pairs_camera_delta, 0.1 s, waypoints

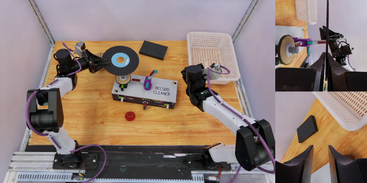R 250 -103 955, 29 -60 75, 55 74 38, 27. L -143 -142 920, 86 -41 30, 8 -48 -87, 3. Camera 974, 0 -50 -87

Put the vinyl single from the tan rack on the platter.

R: position x=+0 y=+0 z=-1 rotation rx=+0.3 ry=+0.1 rz=+0.0 grip=+1 | L: position x=+7 y=+42 z=+25 rotation rx=-1.7 ry=+7.3 rz=+3.8 grip=-3
